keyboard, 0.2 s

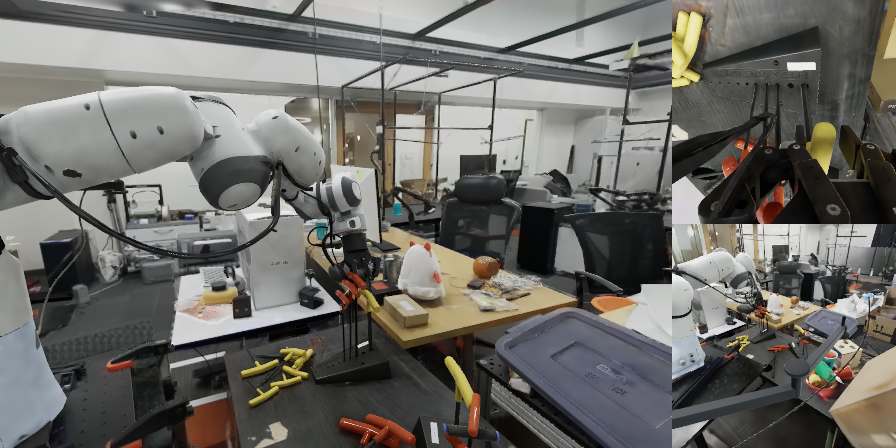R 68 373 865, 14 92 -37, 96 -4 28, 36. Camera 570, 0 20 98, 100 2 0

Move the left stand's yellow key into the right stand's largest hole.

-
